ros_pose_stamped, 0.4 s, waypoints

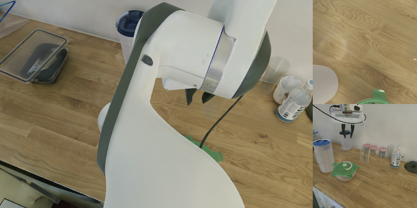R 504 40 287, 6 10 -99, 48 -88 -6, 34. Camera 144 13 806, 51 19 -84, 35 -94 0
pose: {position: {x: 0.5036, y: 0.0402, z: 0.2869}, orientation: {x: -0.968, y: -0.245, z: -0.040, w: 0.040}}
gripper: {position: 0.0342}

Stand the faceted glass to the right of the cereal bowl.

pose: {position: {x: 0.6232, y: -0.0361, z: 0.2137}, orientation: {x: -0.966, y: -0.254, z: -0.001, w: 0.041}}
gripper: {position: 0.0338}
